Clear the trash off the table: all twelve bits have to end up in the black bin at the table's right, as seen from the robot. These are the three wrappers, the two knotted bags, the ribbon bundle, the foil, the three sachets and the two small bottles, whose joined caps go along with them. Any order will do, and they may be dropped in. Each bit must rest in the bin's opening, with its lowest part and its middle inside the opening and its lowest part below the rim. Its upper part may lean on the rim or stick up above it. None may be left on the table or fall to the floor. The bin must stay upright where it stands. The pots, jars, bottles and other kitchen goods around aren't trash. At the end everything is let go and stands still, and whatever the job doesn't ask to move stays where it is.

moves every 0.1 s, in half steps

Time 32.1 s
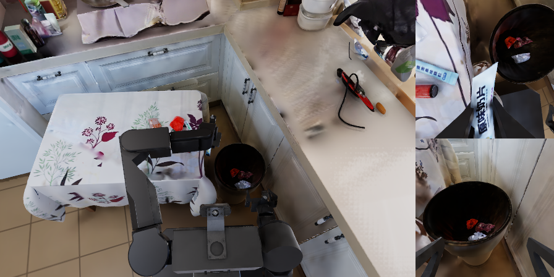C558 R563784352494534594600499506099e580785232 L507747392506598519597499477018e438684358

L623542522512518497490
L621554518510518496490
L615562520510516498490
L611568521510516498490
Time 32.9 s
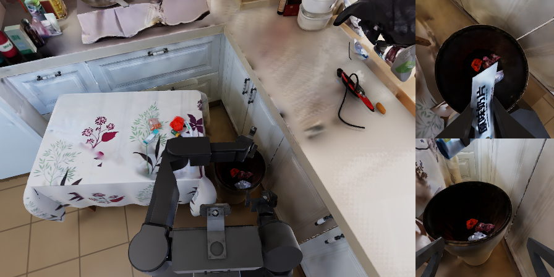C558 R563784352494534594600499506099e580785232 L549767395516595528588499453020e472703363

L495502520504494500526
L493500514502498500521
L493500512502498500505
L491500512
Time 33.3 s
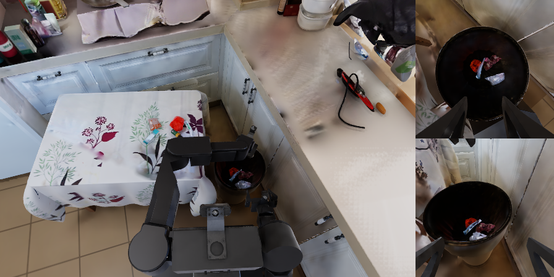C558 R563784352494534594600499506099e580785232 L549767396516595529589499453041e472703363

L491500512
L494500510
L496500506
L498500504
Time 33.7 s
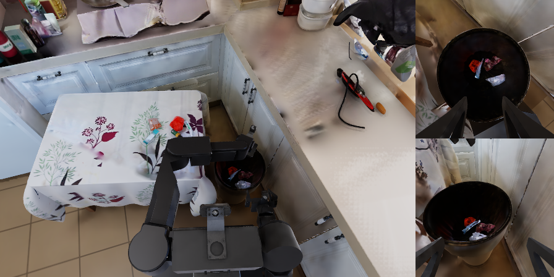C558 R563784352494534594600499506099e580785232 L548767397516594529589500454042e472703363

hold
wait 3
L470484509498494500539
L441468519494488500539
L402446531492480500525
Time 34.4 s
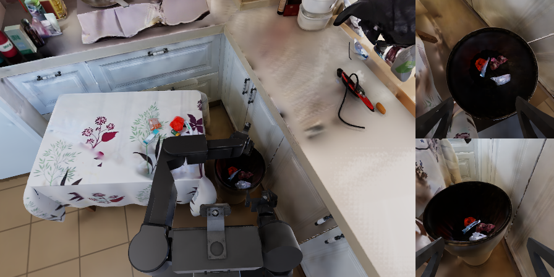C558 R563784352494534594600499506099e580785232 L539765401512595528592500461077e466701363

L390426533490476500507
L390426529490478500500
L390432531492480498500
L387446529490478498500e415470486
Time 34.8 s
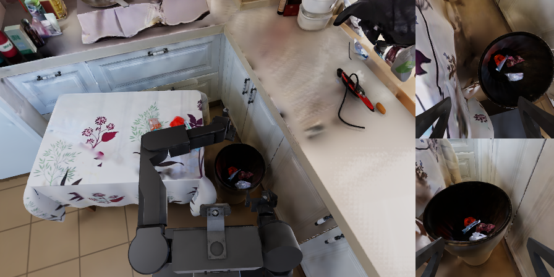C558 R563784352494534594600499506099e580785232 L518753408507597524597498476080e451692362

L378454532490476500500
L380464536490478500500
L374468540490476500500
L366480546490472500500
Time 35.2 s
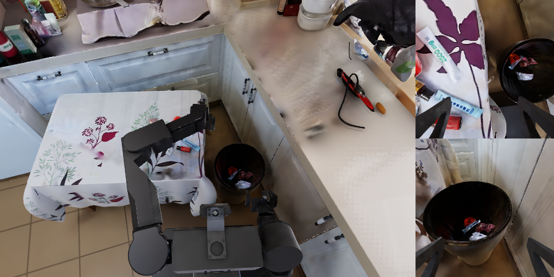C558 R563784352494534594600499506099e580785232 L491745416504599516600497494080e435687359

L362490545490470500500
L364496544488470499500e459478480
L366494544488472499500e473476483
L355488549494470504500
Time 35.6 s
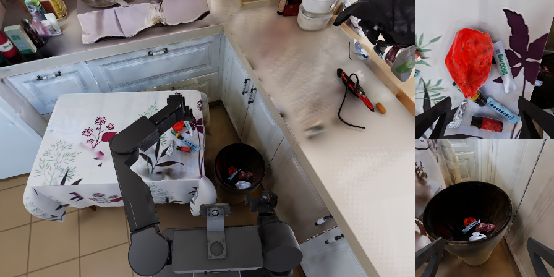C558 R563784352494534594600499506099e580785232 L465745424502600508599497512080e427685355

L356492547492468502500
L356498545490468502500
L357498549490468502500
L394498537494474500500e533504514
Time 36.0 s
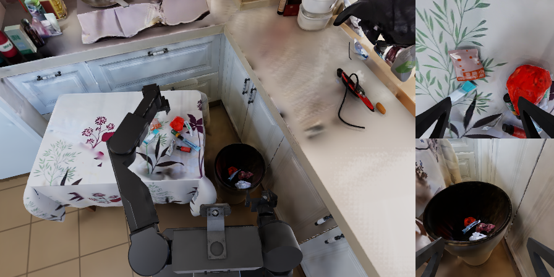C558 R563784352494534594600499506099e580785232 L437743432501600501595498531080e426685355

L433506525496480502500e539506516
L479500511498496506500
L510498508
L514502501
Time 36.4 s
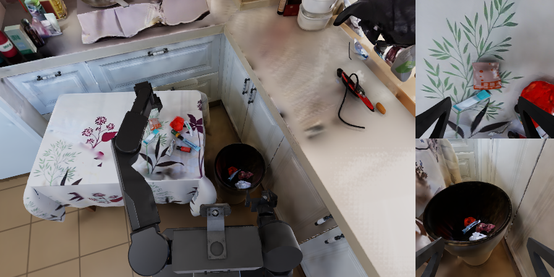C558 R563784352494534594600499506099e580785232 L430743434499600500593501537080e430685357

L512504501
L512504501
L512504501
L510504500
L508504500
hold
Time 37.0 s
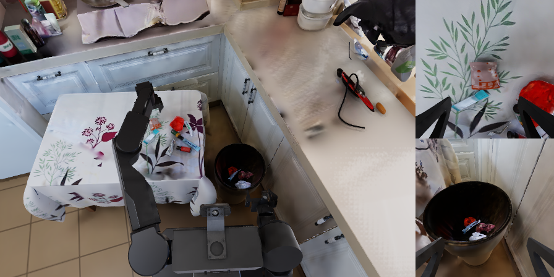C558 R563784352494534594600499506099e580785232 L431744434499600500593501536080e430686357

hold
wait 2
L504532496
L506564492
L509590484496504498500
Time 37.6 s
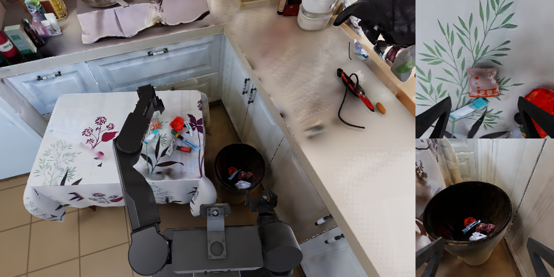C558 R563784352494534594600499506099e580785232 L432751435498600502593501536080e430689357

L509594484494504496500
L499562488
L496532494
L496512498500500498495
